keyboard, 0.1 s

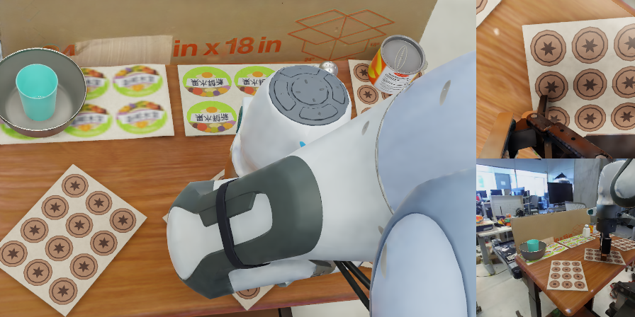R 160 860 324, 1 100 -1, -75 0 -66, 88. Camera 861, 17 88 44, 98 -19 0

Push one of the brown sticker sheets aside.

> d2 s3 q4 x1
